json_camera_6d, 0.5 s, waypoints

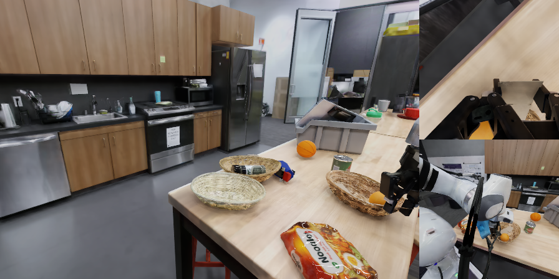R 472 176 510, -16 94 31, -99 -16 -4, 42. Camera 393, 1 -95 -31
{"arm": {"position": [0.472, 0.176, 0.510], "rotation": [-0.007, 0.312, -0.950, -0.987, -0.157, -0.044], "gripper": 0.042}}

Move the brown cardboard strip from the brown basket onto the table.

{"arm": {"position": [0.472, 0.147, 0.501], "rotation": [-0.003, 0.314, -0.949, -0.986, -0.158, -0.050], "gripper": 0.002}}
